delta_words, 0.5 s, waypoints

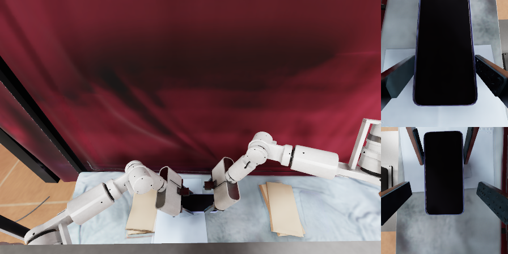R 59 722 322, -41 91 0, 1 0 100, 93. L -10 768 322, 56 83 0, 0 0 -100, 78. Base. Camera 866, -1 70 71, 100 1 0

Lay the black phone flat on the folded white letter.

R right 161 down 33 away 89 tipnear 11 cw 38 tipright 13 open 1 L close 18 B500500500
